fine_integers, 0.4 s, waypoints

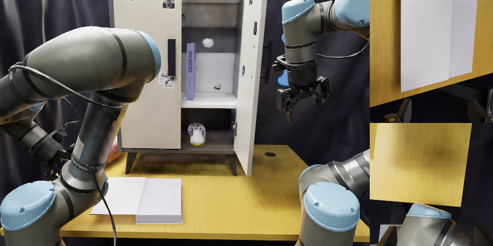R 205 -364 384, 17 -26 -95, 13 -95 28, 88. L 241 324 160, 4 -70 -71, 5 -71 70, 70. Camera -560 -1 585, 96 -1 -28, -1 -100 1
20496,-36363,38436,28493,2140,2166,8760,24051,32448,16023,23583,735,272,6994

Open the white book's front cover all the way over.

done
